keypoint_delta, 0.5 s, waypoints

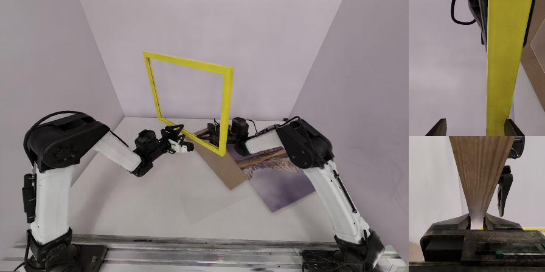R -16 458 512, -100 2 -1, -2 -100 4, 15. L -96 439 536, 60 0 80, 1 100 0, 55. Camera 590, 1 66 76, 100 -1 0

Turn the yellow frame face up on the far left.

R499495500500482498501512496 L507506500504451495505562495
